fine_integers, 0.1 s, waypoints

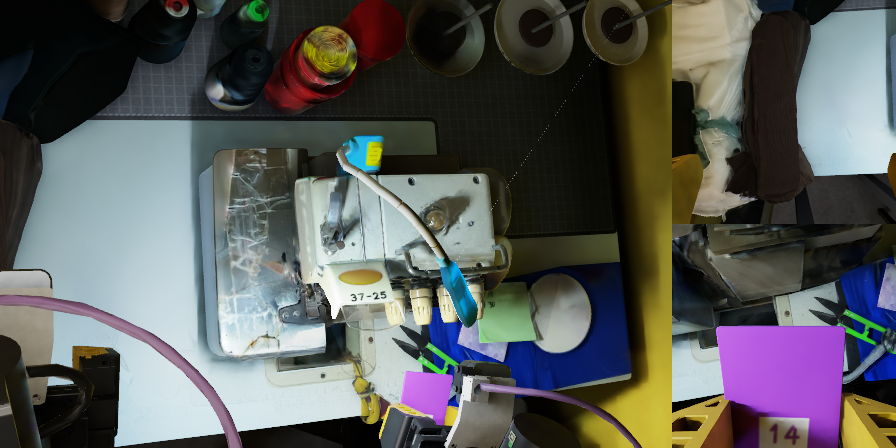R 205 -191 148, 49 -4 -87, -11 -99 -1, 47. L 278 205 301, 46 0 -89, 2 -100 1, 93. Camera 306 215 951, 10 -36 -93, -2 -93 36
20533,-19129,14819,30168,-1786,8004,4660,27779,20536,30092,30422,312,7462,9300

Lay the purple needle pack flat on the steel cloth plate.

19689,-13105,13819,30435,-653,7695,4147,27774,20534,30096,30421,311,7463,9300
